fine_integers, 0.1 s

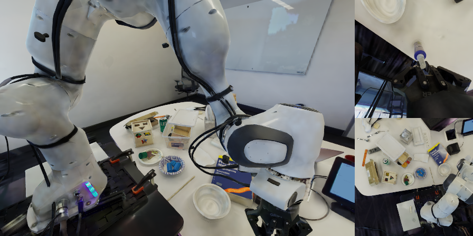R 280 -511 190, -20 -14 -97, 57 -82 0, 22. Camera 0 -485 631, 62 65 -44, 72 -70 -2
28045,-51076,19003,29083,9170,-3566,2243

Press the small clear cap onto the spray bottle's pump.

28127,-51234,18055,29089,9118,-3580,35
